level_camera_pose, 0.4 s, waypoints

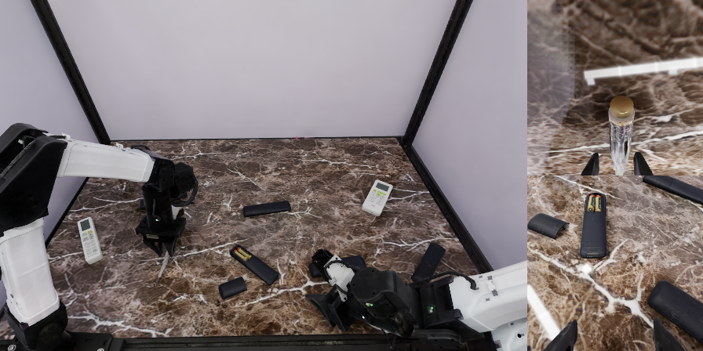R 116 608 299, -60 58 56, 68 0 73, 57. L -250 641 411, -4 97 -25, 99 2 -10, 27. Camera 663, 0 68 74, 100 1 0
R529652325440558556568500573057 L437660353496597475599502490027

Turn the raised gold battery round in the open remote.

R529652325440558556568500573058 L461649354504600493592499539028
